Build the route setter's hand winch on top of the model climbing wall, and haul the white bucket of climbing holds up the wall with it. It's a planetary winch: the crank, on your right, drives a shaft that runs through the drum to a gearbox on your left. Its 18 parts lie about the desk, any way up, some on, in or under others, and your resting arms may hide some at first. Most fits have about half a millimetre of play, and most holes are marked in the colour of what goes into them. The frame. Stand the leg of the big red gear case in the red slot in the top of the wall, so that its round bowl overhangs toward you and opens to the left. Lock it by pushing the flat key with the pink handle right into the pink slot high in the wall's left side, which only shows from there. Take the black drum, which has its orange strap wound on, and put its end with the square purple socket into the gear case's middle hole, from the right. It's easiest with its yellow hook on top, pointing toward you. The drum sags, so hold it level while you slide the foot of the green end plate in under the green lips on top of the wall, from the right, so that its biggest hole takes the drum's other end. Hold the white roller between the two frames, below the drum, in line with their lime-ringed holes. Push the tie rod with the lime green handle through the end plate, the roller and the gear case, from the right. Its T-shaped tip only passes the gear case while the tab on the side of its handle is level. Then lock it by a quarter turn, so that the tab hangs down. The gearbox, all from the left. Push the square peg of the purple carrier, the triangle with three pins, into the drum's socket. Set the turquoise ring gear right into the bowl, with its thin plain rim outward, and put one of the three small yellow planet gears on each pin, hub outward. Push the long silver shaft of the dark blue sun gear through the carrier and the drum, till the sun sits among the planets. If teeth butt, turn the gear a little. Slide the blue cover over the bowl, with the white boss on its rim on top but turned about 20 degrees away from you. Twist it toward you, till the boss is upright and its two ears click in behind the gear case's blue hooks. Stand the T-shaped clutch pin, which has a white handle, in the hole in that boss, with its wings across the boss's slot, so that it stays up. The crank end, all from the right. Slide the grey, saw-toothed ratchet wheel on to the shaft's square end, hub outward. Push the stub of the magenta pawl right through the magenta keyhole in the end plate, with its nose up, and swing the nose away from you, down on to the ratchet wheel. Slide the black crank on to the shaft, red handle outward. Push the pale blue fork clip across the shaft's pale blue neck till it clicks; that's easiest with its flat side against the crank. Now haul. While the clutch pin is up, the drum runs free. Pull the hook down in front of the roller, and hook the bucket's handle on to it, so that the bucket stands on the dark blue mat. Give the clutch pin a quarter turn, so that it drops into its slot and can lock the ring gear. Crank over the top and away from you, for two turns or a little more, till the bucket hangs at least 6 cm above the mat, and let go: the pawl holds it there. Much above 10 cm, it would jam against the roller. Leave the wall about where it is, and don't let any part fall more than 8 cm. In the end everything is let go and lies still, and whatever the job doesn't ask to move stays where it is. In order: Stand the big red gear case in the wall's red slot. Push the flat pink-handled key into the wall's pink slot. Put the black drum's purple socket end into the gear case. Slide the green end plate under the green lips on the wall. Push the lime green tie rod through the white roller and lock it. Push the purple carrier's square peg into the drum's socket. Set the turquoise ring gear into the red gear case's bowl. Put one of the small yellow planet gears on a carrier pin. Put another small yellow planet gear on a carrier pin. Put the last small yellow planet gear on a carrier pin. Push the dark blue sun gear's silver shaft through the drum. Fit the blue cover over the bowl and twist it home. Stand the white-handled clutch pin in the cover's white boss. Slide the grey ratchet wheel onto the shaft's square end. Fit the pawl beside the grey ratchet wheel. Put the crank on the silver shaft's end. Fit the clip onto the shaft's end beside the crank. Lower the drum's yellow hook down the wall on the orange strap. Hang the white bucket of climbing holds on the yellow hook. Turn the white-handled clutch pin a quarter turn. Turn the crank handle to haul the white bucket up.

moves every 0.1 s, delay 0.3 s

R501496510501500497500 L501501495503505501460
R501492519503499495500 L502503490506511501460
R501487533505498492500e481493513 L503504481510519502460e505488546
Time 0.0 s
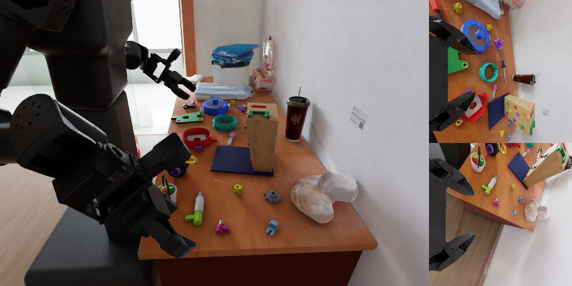C531 R485608338548583527545504411094e381556362 L477606528580558483480500402095e352539511

R502483541505498489500e476489516 L503507476512523504460e510486555
R500481551506498487500 L503508472515527504466
R501479556508498486500 L504508469515529504476
R502478558508497485500e469477512 L506507469515530504487
R501478557507497486500e469471499 L507506470516530503495
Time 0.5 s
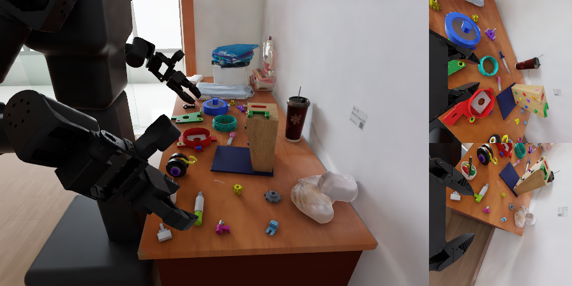C531 R486601355561572535547503412094e372552369 L479608520569566470448516416039e358536530

R498480559508497487500 L506506469516531503500
R499479560508497486500 L506506469516530504500
R500479559509497486500e485482501 L507506470516530504500
R500479559509496486500e490487498 L507505469516530503500
R499484552507497488500 L507505470516530503500
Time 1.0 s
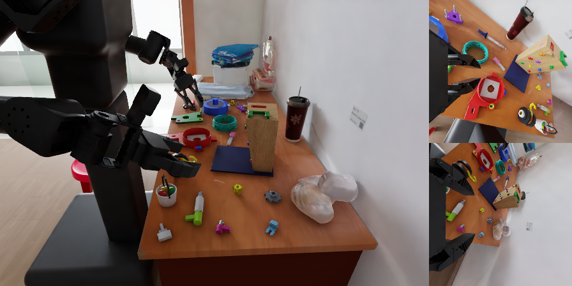C531 R488590382575549545551501414094e361544376 L481612506546580461414529457027e375534550

R499486546506498490500 L507505470516530503500
R500489534505498493500e500499489 L510506472516530503500
R500493524504499495500e502499478 L510506471515530503500
R498498513502499498500 L510505470515530502500
R498500506 L510505471516530502500
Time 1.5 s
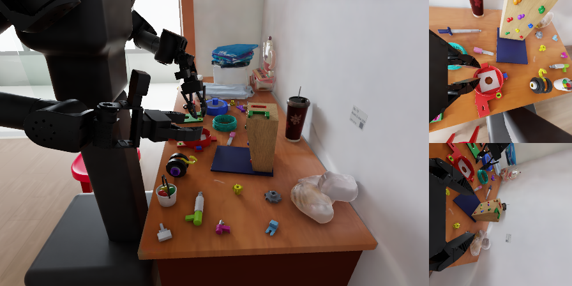C531 R489579409582523553555500416094e357539377 L483616491517595472406524523027e407538559

Re503497476 L509505474514526503500
Re505496468 L509505477513523502500
R498501502 L507504483510518501500
L505503487506513501500
Re505497479 L503501495503506501500
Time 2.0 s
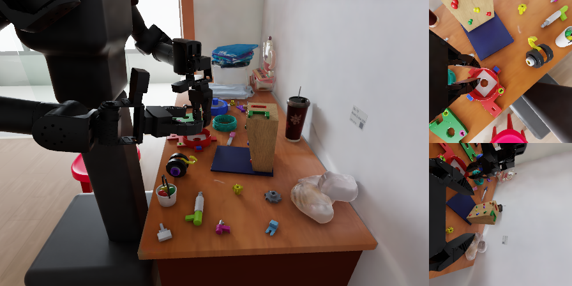C531 R489578412582521553555500416094e358539369 L486619479503600492426508567027e426549548

Re505497477 L502500498
hold
hold
hold
hold
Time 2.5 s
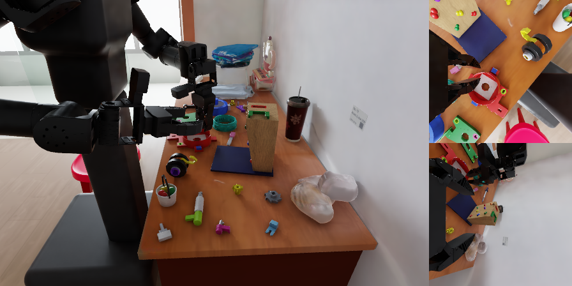C531 R489578412581521554555500417094e359538363 L488620475501600499437501578027e434551542

hold
hold
hold
hold
hold
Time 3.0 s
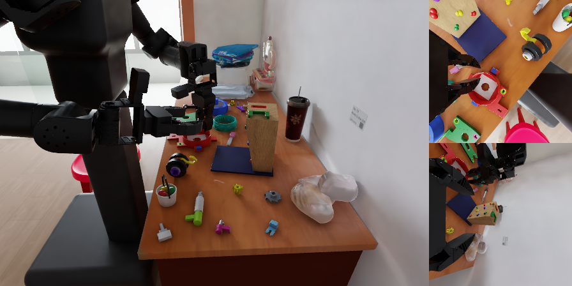C531 R489578412581521554555500417094e359538362 L488620474501600499437501578027e434552542

L500508500
L500515500
L500520500
L499523500501500501500
L498521500
L498517500
L499515500e503499499
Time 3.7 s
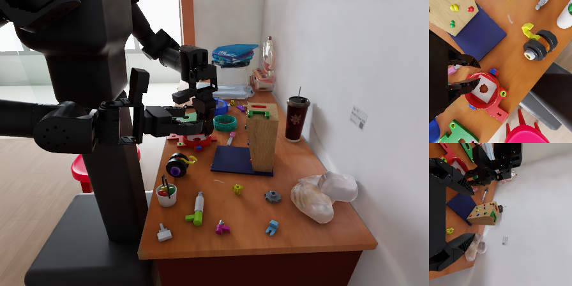C531 R489578412581521554555500417094e360538361 L489627474500600500437500578027e434553541

L499515500e503499499
L501513502
L501512502
L500506500
hold
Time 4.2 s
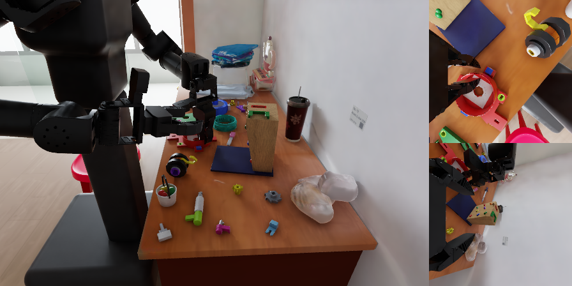C531 R489578412581521554555500417094e360538361 L488635474500600500437500578027e435554539

hold
hold
L500500500500500500473
L500500500500500500473
L500500500500500500482
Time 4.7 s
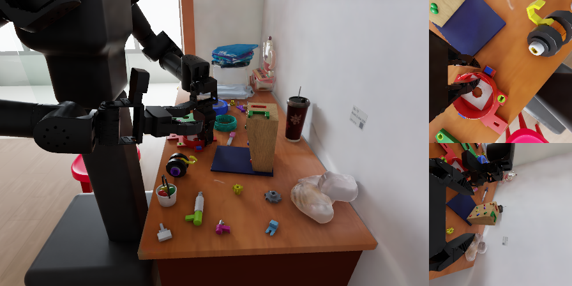C531 R489578412581521554555500417094e360538361 L488636474500600500437500578027e435554539

hold
hold
hold
hold
hold
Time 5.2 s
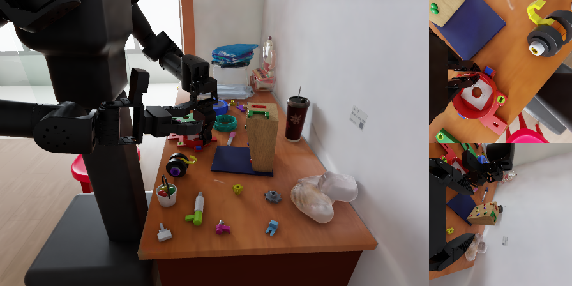C531 R489578412581521554555500417094e360538361 L488636474500600500437500578005e435554539

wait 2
L500491500
L500481500
L504466499497503496496
L508455499494506493496
L512443498488512488496
L517436495484518483496
L518432497483520481496
L517431496483520481496
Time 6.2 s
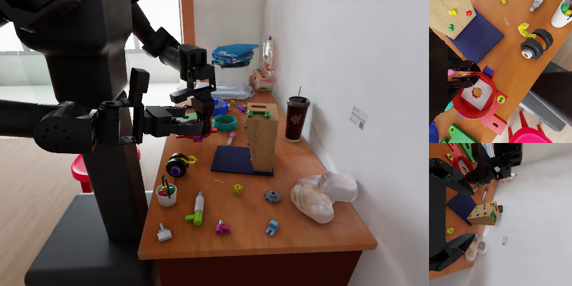C531 R489578412581521554555500417094e360538361 L489621473505600493443509582005e434549545

L517432499484519481496
L517432498484518482496
L517432499484518482496e493468517
L517432498484518481496e495475512
L517434499484518481496
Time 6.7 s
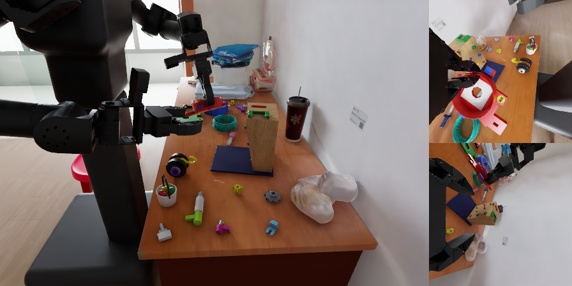C531 R489578412581521554555500417094e360538361 L496588469526586456484549586005e430529563

L517436499484519481496
L520441500483520480496
L520446499482520480496
L518457497482520481496
L518465496482520481496
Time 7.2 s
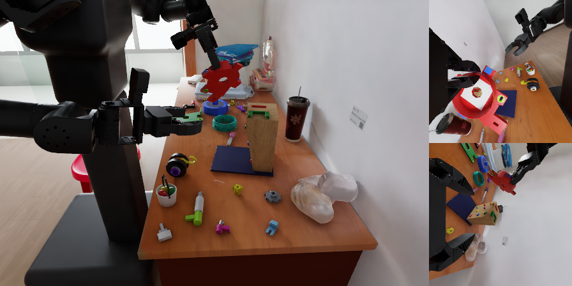C531 R489578412581521554555500417094e360538361 L503551466526552419538572558005e430520567

L517481496481520481496e519531477
L516492496481520481496e518531475
L513508495482518484496
L511519495484517485496
L508523496490511491496
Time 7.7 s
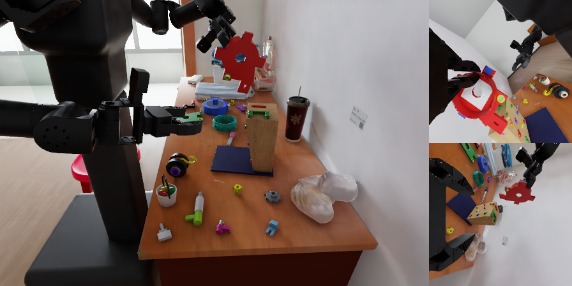C531 R489578412581521554555500417094e360538361 L510538464505520402574565517005e438529560

L506521498495505496496
L503510500498502498496
L501502500
L501498500
L501498500
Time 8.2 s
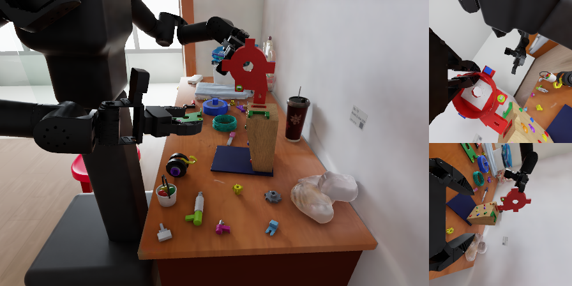C531 R489578412581521554555500417094e360538361 L513547463486501401585551488005e445539550

L501498500
L501498500
hold
hold
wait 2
L497503500500501499496
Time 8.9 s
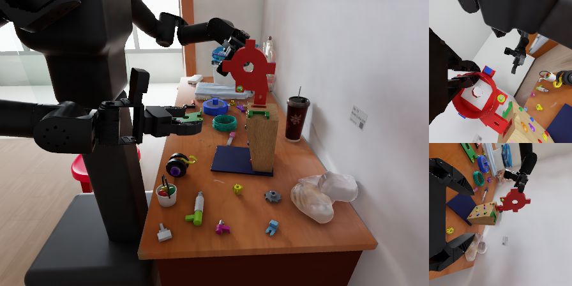C531 R489578412581521554555500417094e360538361 L514547463486501401586550488005e445539550

L494506499500502498496
L495506499
L497503500
L499501500
hold
L499505500
L499508500
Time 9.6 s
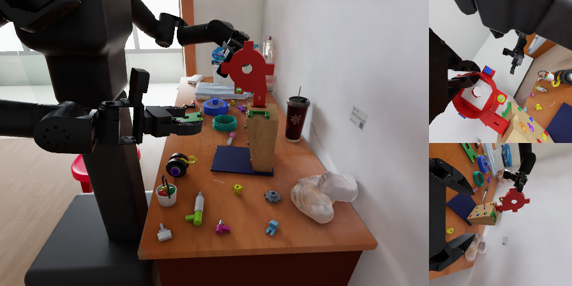C531 R489578412581521554555500417094e360538361 L513548462484501401586549487005e445539549

L499510500
L500510500
L500507500
L500505500
L500505500
L500505500
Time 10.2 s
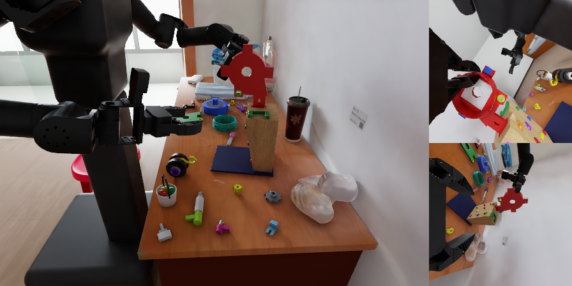C531 R489578412581521554555500417094e360538361 L512550462484500401587548486005e444540549

L501504500
L501504500
L500504500
L500504500
L501504500
L501504500
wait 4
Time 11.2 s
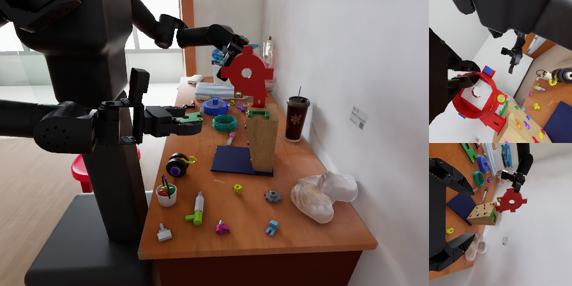C531 R489578412581521554555500417094e360538361 L512552462484501401586548486005e444541549

hold
L500505500
L500510500
L500516500
L500516500
L500515500
L500517500
L500515500e500499501
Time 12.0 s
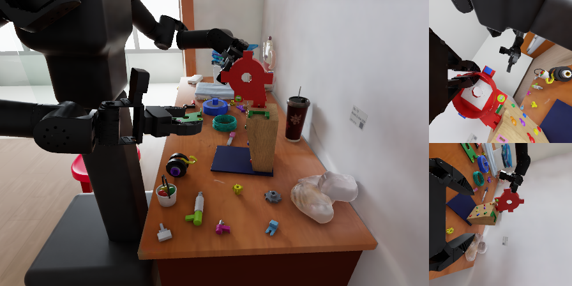C531 R489578412581521554555500417094e360538361 L512556462484501401586548486005e444541548

L500517500e500497502
L500507501
L500505500
L500505500
L500505500
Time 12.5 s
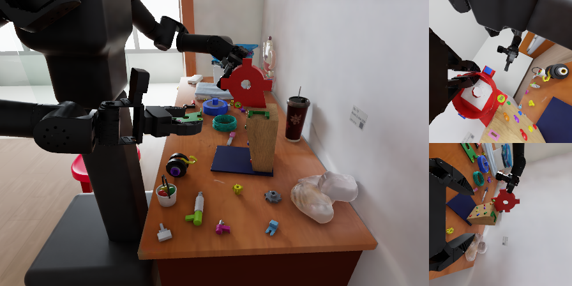C531 R489578412581521554555500417094e360538361 L512561462484500401587548485005e444542547

L500505500
L500505500
L500505500
L500505500
L500505500
L500505500
L500505500
L500505500
L500505500
L500505500502499501516
L501505500502499501516
L500505501501499501513
L499500501500500500505
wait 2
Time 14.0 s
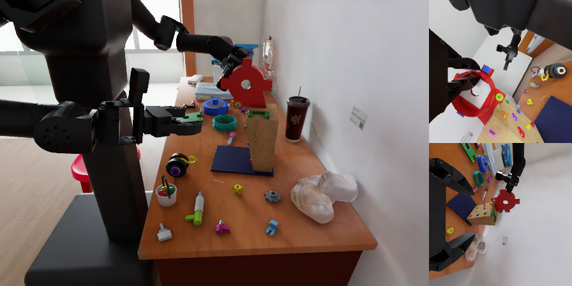C531 R489578412581521554555500417094e360538361 L512563462485501401586549487016e444542547

hold
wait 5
L502500509500500500523
L504500518500500500523
L507506529503495505517
L508512534505490510507
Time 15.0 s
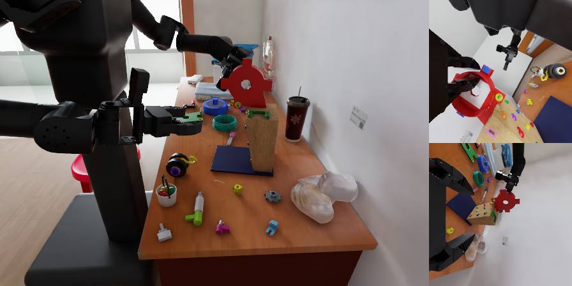C531 R489578412581521554555500417094e360538361 L512562463484501401586549486024e443541549

L506521529508484518500
L504527520511480523500e479487520
L500528513511480523500e479488518
L498528511511481523500
L497529509511481524500
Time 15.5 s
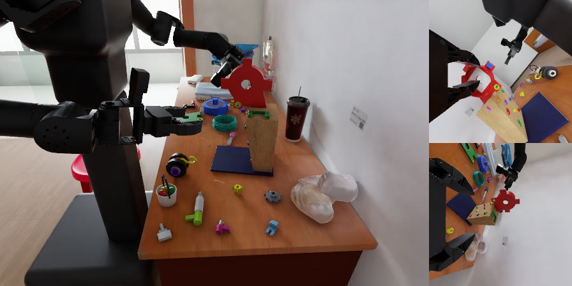C531 R489578412581521554555500417094e360538361 L516568476502509400575565507041e439538554

L500528510511480524500
L499527510511480523500
L499528511511480523500
L499528510511480523500
L499529510511480524500
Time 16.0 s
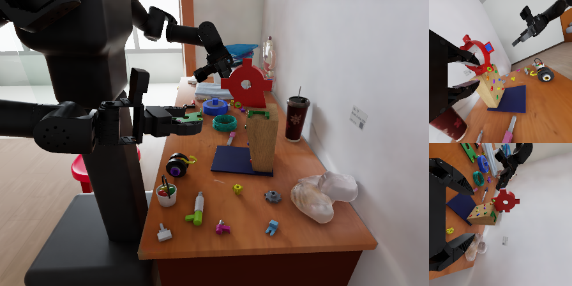C531 R489578412581521554555500417094e360538361 L517582482529536411531584544041e430534560

L499528510511479523500
L498528509511479523500
L496529506510480524500
L497528505510480523500
L498527505510480523500
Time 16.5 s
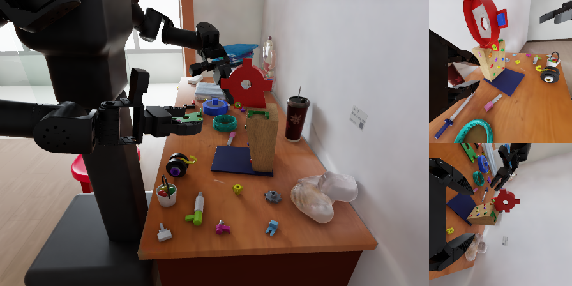C531 R489578412581521554555500417094e360538361 L519596488537567436474574563041e426536559

L500525504510480523500e510524477
L501525505510479522500e514525473
L502525505510478522500
L501523506509481520500
L502520503508484518500
